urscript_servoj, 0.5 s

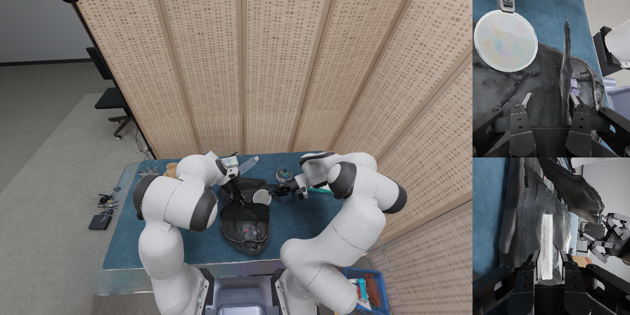R joints -44 33 27 -126 44 107 74, 434 -179 99, -21 91 -37, -8 36 93, 24. L joints -61 13 44 -136 -55 115 62, 373 -1 137, -38 -54 -75, -91 5 42, 44. Camera -114 -11 1091, 64 3 -77, 1 -100 -3
servoj([-0.7634, 0.5844, 0.4737, -2.2002, 0.7640, 1.8714, 1.2876]) # right
rq_move(184) # right
servoj([-1.0686, 0.2297, 0.7757, -2.3753, -0.9513, 2.0036, 1.0779]) # left
rq_move(124) # left

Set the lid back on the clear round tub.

servoj([-0.7714, 0.5770, 0.4802, -2.2008, 0.7653, 1.8590, 1.2909]) # right
rq_move(255) # right
